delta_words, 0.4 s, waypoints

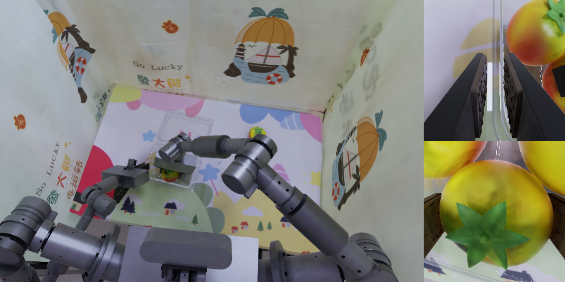R -151 1137 365, -26 96 -5, 96 25 -16, 69. L -255 1129 385, 40 73 56, 92 -32 -24, 12. Camera 1180, 1 91 41, 100 -1 0

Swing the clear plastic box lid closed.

R right 7 up 24 open 9 L up 2 away 1 tipaway 0 close 10
